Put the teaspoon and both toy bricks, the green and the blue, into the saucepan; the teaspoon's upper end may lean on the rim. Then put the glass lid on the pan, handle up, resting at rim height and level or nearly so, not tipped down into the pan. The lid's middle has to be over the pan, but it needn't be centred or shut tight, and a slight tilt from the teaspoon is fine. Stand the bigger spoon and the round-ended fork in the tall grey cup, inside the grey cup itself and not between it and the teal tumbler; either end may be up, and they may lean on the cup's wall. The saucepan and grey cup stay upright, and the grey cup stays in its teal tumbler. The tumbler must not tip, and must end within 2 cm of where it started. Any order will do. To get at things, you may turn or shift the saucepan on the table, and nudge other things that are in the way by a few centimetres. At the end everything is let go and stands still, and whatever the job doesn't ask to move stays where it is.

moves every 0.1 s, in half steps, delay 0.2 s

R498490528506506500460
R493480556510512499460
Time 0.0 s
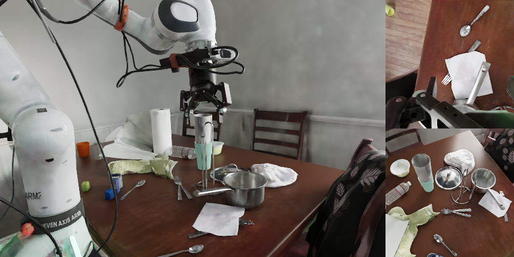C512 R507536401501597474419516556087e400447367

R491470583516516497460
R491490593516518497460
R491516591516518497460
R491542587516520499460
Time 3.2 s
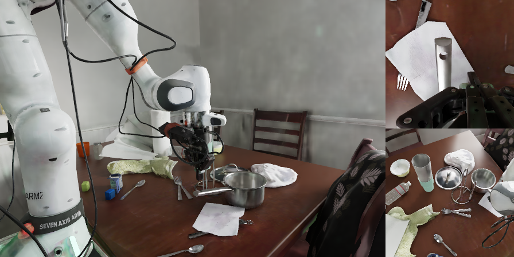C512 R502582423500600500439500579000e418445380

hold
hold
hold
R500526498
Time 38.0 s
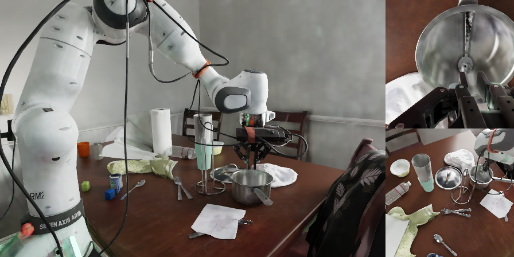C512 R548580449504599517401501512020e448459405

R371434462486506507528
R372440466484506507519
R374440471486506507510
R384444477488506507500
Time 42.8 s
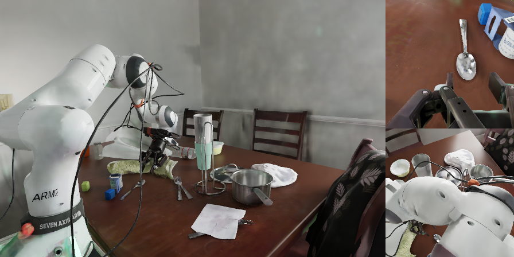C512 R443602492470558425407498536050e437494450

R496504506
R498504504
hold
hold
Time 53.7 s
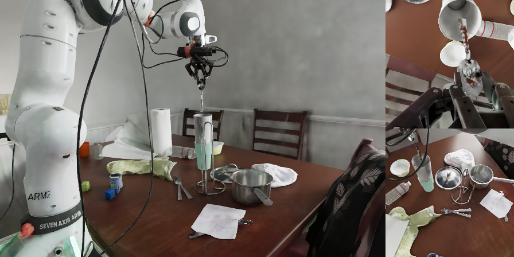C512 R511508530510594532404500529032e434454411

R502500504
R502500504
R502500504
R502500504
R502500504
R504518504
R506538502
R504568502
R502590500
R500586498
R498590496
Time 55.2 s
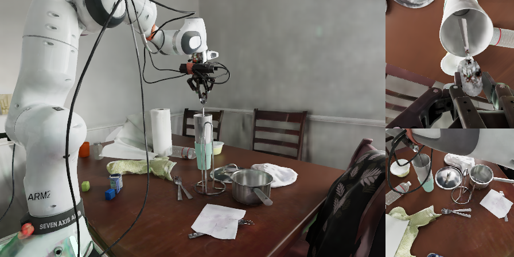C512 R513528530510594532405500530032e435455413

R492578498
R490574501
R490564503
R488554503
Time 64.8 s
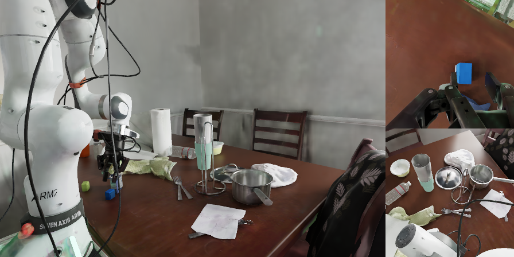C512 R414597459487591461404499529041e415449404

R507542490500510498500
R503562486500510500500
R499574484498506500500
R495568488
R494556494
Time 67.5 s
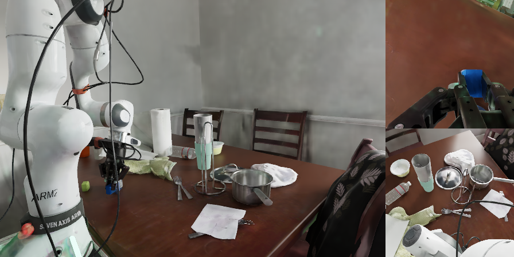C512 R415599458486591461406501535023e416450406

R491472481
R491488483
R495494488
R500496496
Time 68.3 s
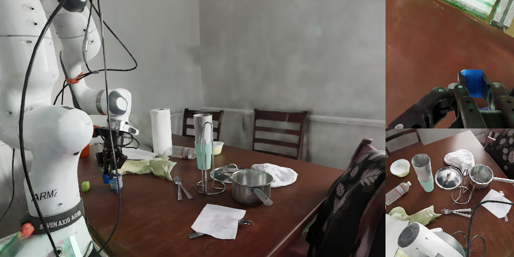C512 R414592456486591461406500533023e412447397

hold
hold
R534466502500510498490
R570430500500520498490
R604402500502530498490
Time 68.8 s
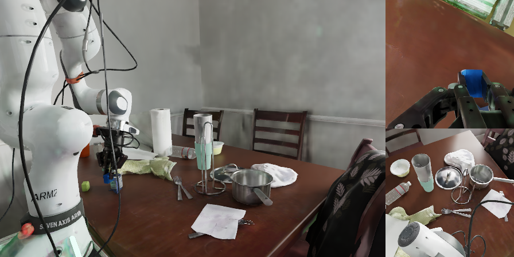C512 R416591455485591461406500535023e411446394

R624388503504536496490
R632386500504538496490
R632390498502538496490
R634396496500538496490
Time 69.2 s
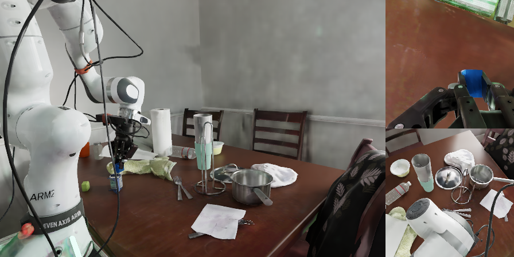C512 R430578455479591465413500550023e410445388

R636398498500540496490
R636400500498542494490
R636400500498544494490
R636400502496546494490
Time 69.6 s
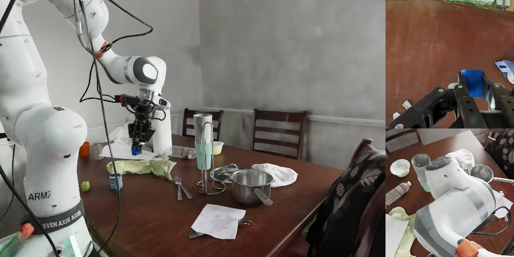C512 R449561454473592472425498566023e409445382

R636400502494548492490
R638410502494550492490
R638422504492550494490
R633450506492548496490
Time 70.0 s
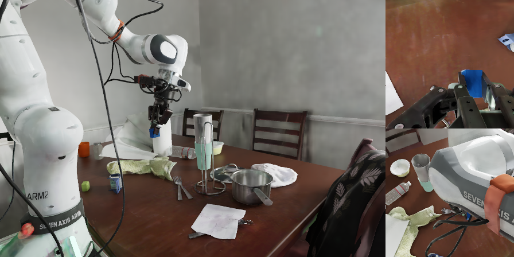C512 R467545453469593480442498581023e411445382

R627472508492544496490
R621488509490542499490
R617504511492540498490
R619514511492540500490
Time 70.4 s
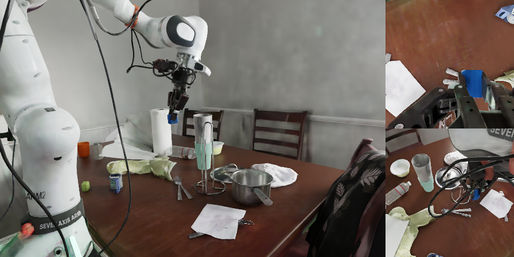C512 R483536453468594487460499592023e416445384

R617522511494540500490
R617532511494538500490
R617540511494538498490
R619548513494536498490
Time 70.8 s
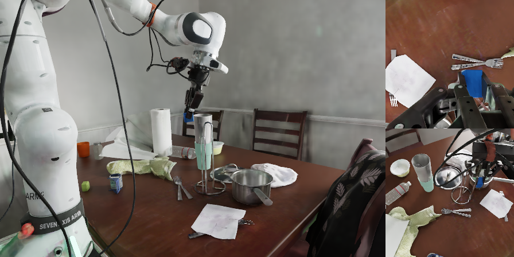C512 R497536452467594492476499597023e424446389

R619556515496536496490
R619564515496534496490
R617570513496534496490
R613578511496534496490
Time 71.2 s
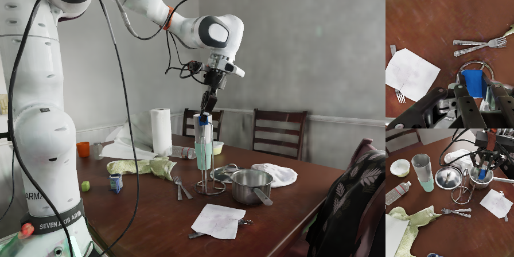C512 R510540452466594497491500600023e432449394

R609584512496532496490
R605586510496532496490
R599592508494530494490
R595598508494530494490
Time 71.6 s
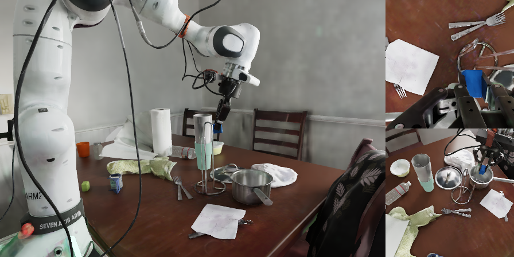C512 R522549452466594502504499600023e441453398

R589602507494528494490
R579608507494526496490
R572612506494524496490
R566614504494524496490
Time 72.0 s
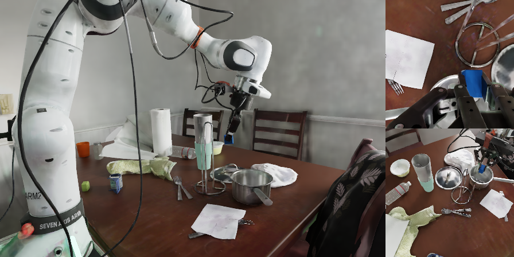C512 R531560452467594506515499599023e449457402

R558618503494522496490
R550620501494522494490
R542608499494518494490
R532602500494514496490
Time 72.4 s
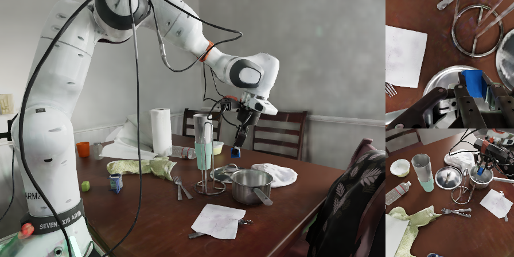C512 R536574453468594509523499597023e455462405

R524596499494510496490
R522596497494508496490
R520596497494506496490
R516580497496506496490
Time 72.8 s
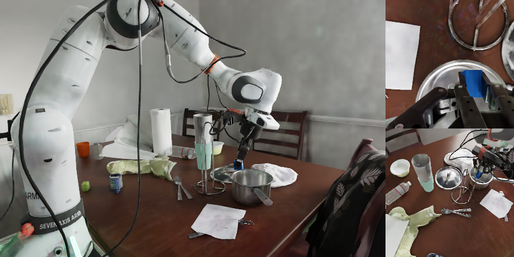C512 R538585453468594510527499596023e459466408

R516576497496504496490
R514568497496502494490
R514564497496502494490
R512560499
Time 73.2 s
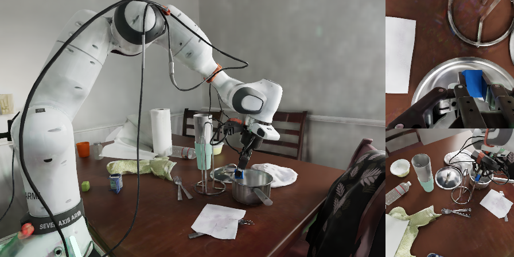C512 R539593453468594510529500596023e462470410

R510554497
R510552497
R510550495
R510550495
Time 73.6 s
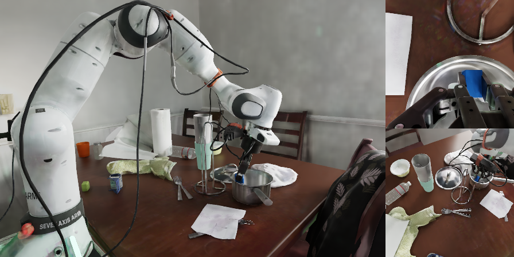C512 R539597453468594510529500596023e463471411

R510548495
R510546495
R510542495
R510538495
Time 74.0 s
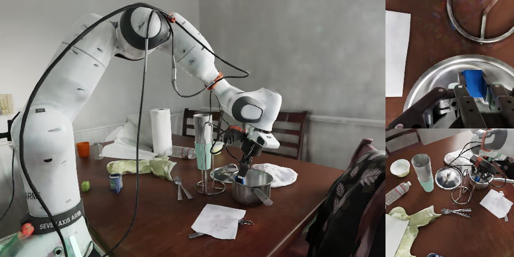C512 R539600453468594510529500596023e464472411

R510534497
R510532497498500496514
R508528498498500498511
R504520498498500498511
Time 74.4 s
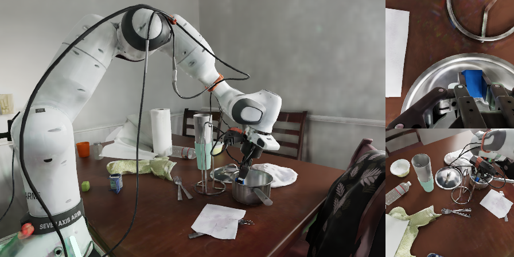C512 R540602453469595509529500596023e465473412

R504510500498500498505
hold
R502496502
R502494500
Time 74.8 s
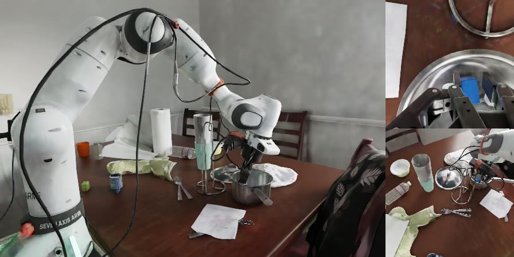C512 R540605453470595509529500596034e466475413

R502494498
R502494498
R502496496
R500496496
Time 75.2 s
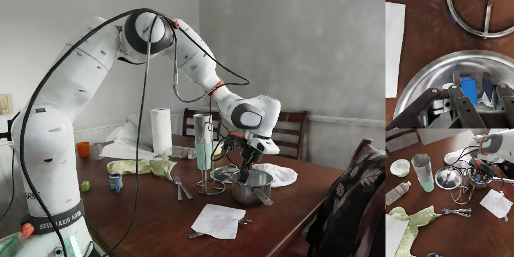C512 R540605453470595509529500596034e466475413

R500496496
R498498498
R496498498
R496498498
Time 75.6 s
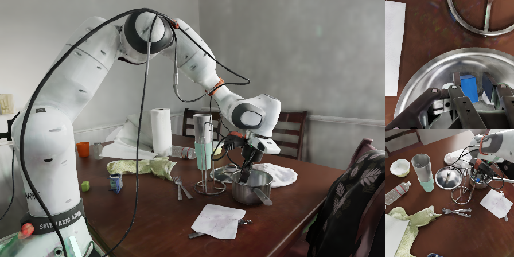C512 R541605453471595509529500596034e466475413

R496498498
R496498498
R496498498
R496498498
R496498498
R496498498
R496498498
R498498498
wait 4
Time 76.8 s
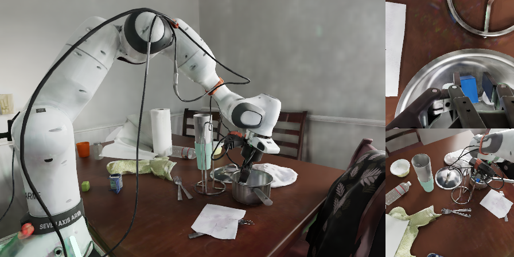C512 R540604453470595508529501596034e464473412

R500450498
R500402500
R475364489508512508500
R453344483517524515500
R430378470523534521500
R414420465528540524500
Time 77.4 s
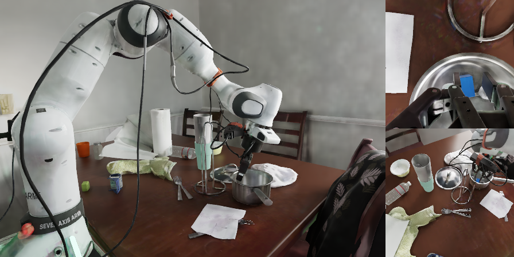C512 R539589452467594511533501594034e461468409

R404468462530542526500
R398498464530542528500
R400520470530540526500
R404532476529538524500
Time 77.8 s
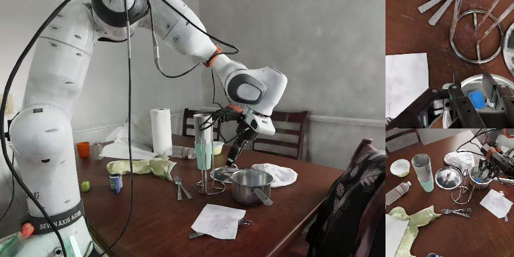C512 R527579446459586530552495585034e454460400

R413542483529538522500
R421550487527538522500
R430558494527538520500
R438564500527540520500
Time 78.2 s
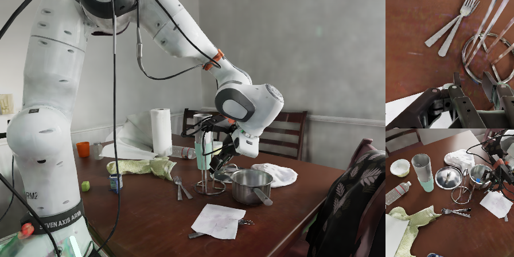C512 R512584443454574549569495573034e451457396

R462550500521530513500
R472554504519528511500
R480552507517526511500
R481552511517526511500
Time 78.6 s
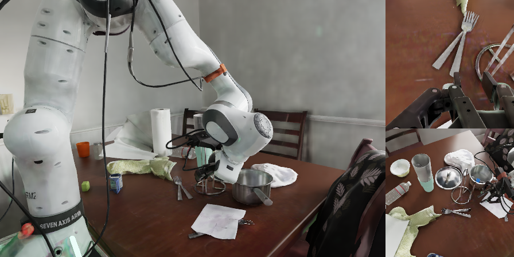C512 R502591443455563564580497560034e453458395

R488544509512518507500
R492540508512516507500
R497534512512514505500
R499530512512514505500
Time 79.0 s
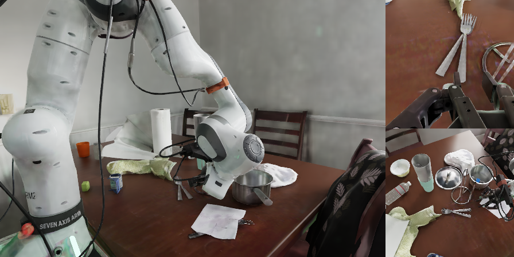C512 R497597444458555572586499550034e457460395

R499530510510514503500
R498528508510512503500
R498528508510512503500
R498526508510512503500
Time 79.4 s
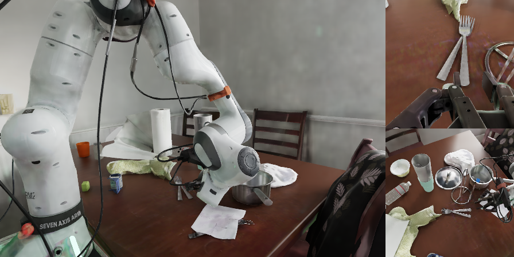C512 R496599445460552576589501546034e459462395

R500528506508512502500
R502524504506510500500
R506518504506506500500
R508514504504504498500
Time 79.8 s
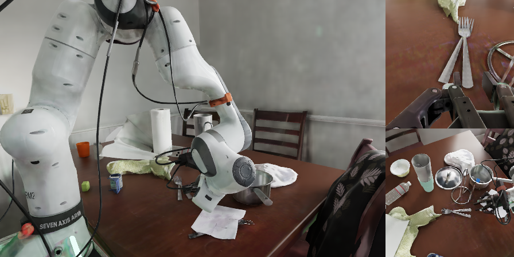C512 R494602446462548579591503542034e461463395

R512512503504504496500
R512512501504504496500
R512512501504504496500
R510512499
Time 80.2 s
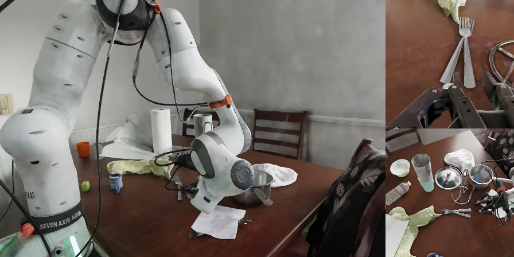C512 R494602446462548579591502542034e462464395

R508512500
R508510500
R506508502
R506504502
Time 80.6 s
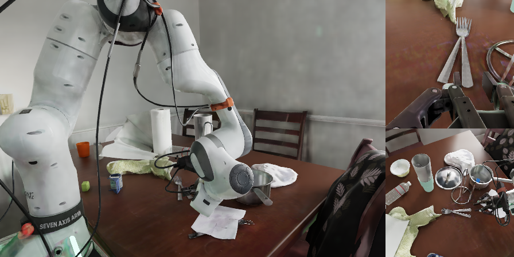C512 R495603446464546581591501540034e463465395

R504502502
hold
hold
hold
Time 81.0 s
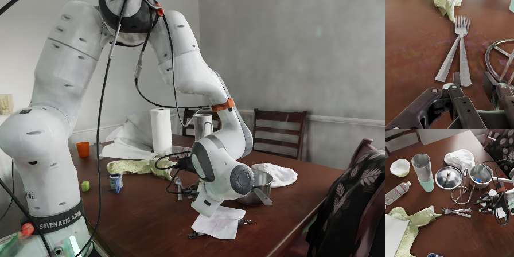C512 R495603446464547581591500541034e463465395

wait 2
R489516519
R480530537
R473546550
R467556554
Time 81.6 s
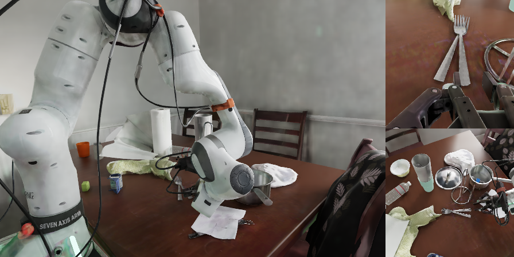C512 R495605449465547581592500540034e464466396

R472552542
R484546529
R495530514
R502518508
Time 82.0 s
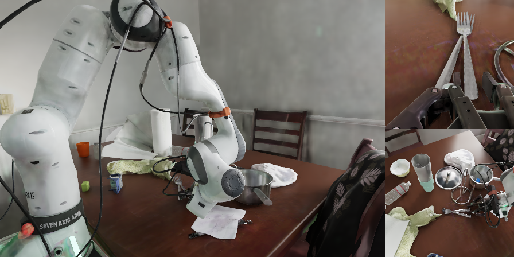C512 R490611455464547580591502541034e466468399

R502518502
R502518502
R500518502
R500518502
R500518502500500500466
R500518500500500500466
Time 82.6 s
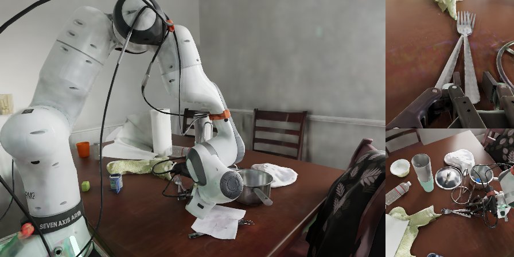C512 R491611456464547581592500540033e467470400

R498518500498500500469
R490518497498498502478
R488518495498498502484
R488518495498498502484
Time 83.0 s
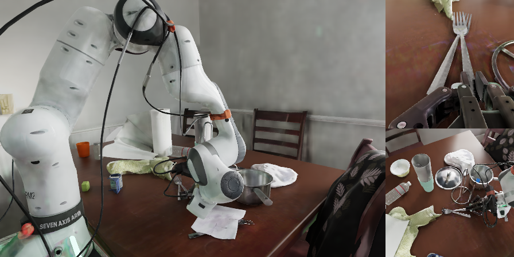C512 R492611457465547581592500540016e467470400

R488518495498498502484
R488518495
R488518495
R488518495
R488518495
R488490495
R490460497
R490412497
R490366497
R488370495
R484392495
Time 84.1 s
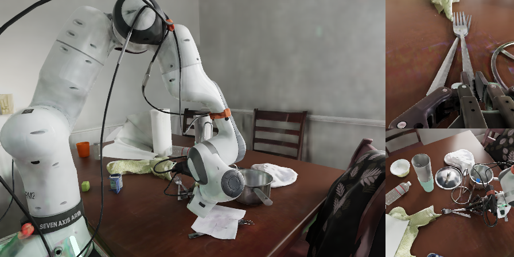C512 R493606457465547581592500540016e463466399

R477426491
R473456490
R475472487
R479476489
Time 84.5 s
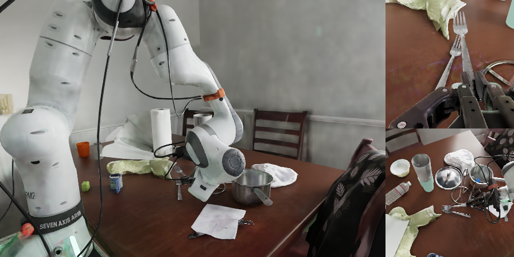C512 R493597458466548581592499540016e457461397

R486474493
R492474496
R498480500
R498490500
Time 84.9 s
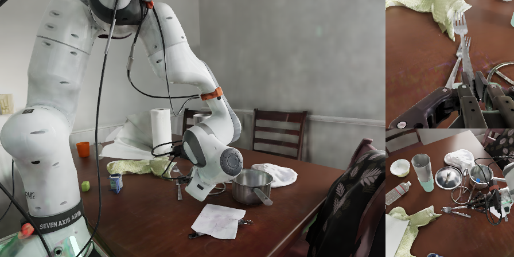C512 R491595456464547581592501540016e455459396

hold
R500504500
R502506500
R502506500
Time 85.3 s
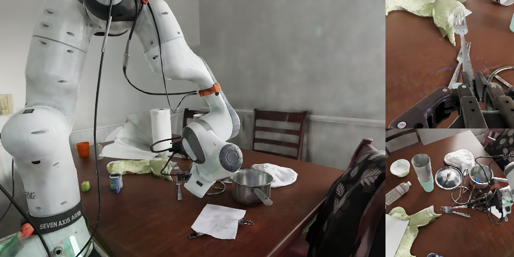C512 R490593456464547581592501540016e454458395

R502506500
R502506500
R502506500
R502506500
R502506500
R504504502
R504504502
R506502502
R506500502
